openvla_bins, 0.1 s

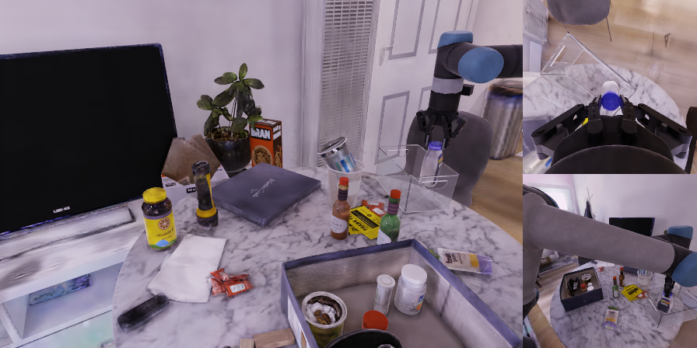R 522 -97 992, 9 87 49, 69 30 -66, 36. Camera 582, -3 -90 -44

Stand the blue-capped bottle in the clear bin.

128 132 130 128 128 128 1
